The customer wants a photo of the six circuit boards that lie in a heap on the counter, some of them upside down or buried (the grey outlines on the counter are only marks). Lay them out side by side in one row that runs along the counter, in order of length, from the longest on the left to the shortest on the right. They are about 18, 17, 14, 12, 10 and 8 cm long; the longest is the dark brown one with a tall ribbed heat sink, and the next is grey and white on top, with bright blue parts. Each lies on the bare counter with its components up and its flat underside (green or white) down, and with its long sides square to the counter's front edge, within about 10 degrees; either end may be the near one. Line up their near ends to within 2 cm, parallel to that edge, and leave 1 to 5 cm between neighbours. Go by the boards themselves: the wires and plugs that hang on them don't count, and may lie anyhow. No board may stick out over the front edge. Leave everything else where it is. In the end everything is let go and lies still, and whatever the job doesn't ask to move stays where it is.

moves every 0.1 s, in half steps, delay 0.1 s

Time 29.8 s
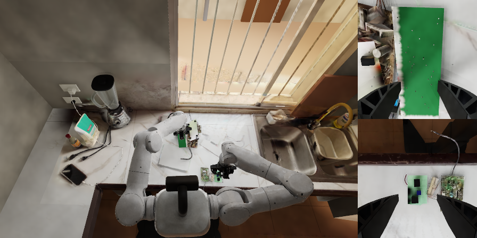C557 R567792337500599486400500501060e627706297 L508808415508598517401510489062e466703346

hold
R486496508502500508526 L500484500
R470490516502500517526 L500470500
R447482532505500529514 L501440502
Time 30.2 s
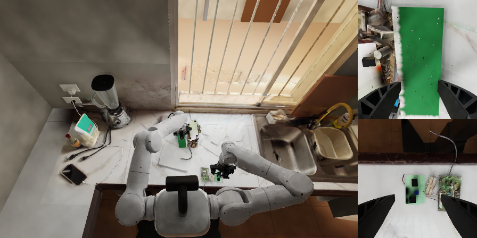C557 R566791338496599487400496501077e627706297 L508807415508598517401510489062e465701346

R429478541505500538500 L499420503
R414474552506502549500 L494408494506500485490
R405470559508502552500 L487410484508498473490
R403468560506500556500 L470430466511496453490
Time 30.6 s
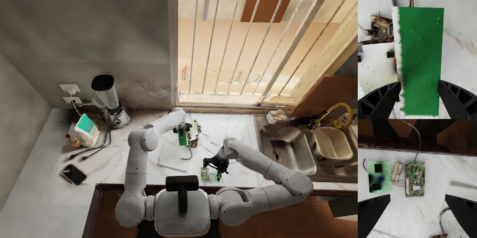C557 R546785349461592492408461500085e626707300 L507792412517597518402519489062e455690342

R404468557504498557500 L466450455515494437490
R408472557502500558500 L453462439514494431490
R409474555501498559500 L453462439513494429490e314530436
R411476554499496560500 L449460441511494428490e326560429
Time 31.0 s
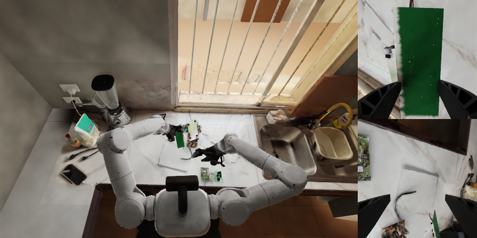C557 R528779359429570493430429498085e624707307 L502784403554580528419558492062e429684334

R413476553498496563500 L451460440508496427490
R415478553496496564500 L446462443509496429490
R414480552495494562500 L443462442509496429490
R423482547497494557500 L446466448506496435490
